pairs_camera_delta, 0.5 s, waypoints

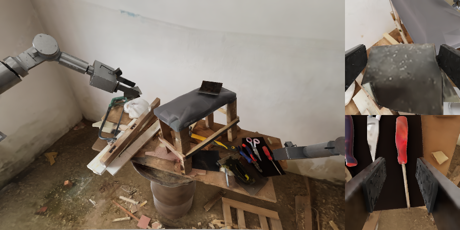R 506 198 788, -5 33 94, 100 -3 6, 33. L -171 -115 720, 77 30 56, 34 55 -76, 79. Base. Head 0 40. Camera 732, 0 -77 -64

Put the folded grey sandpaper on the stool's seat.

R: position x=+0 y=+0 z=+0 grip=-1 | L: position x=+120 y=+12 z=+19 rotation rx=-2.7 ry=-2.4 rz=-2.0 grip=-2 | base forward=+0 left=+0 turn_left=+0.3 | head pan=+0.0 tilt=-0.1
